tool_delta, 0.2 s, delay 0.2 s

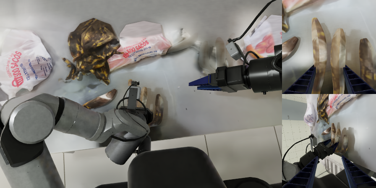R 167 714 212, -80 59 11, 60 80 3, 58. L -17 900 178, 6 86 51, 100 -2 -9, 58. Camera 934, 0 97 25, 100 0 0

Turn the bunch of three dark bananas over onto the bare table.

R500500500500500500498 L497499507500501500489
